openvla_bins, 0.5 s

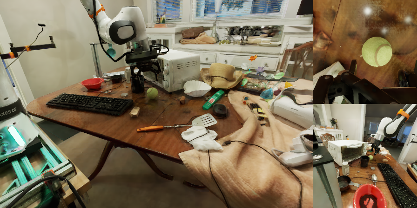R -40 -115 852, 19 82 54, -98 14 13, 89. Camera 378, -4 -89 -45

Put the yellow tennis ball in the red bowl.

128 129 129 128 128 128 255
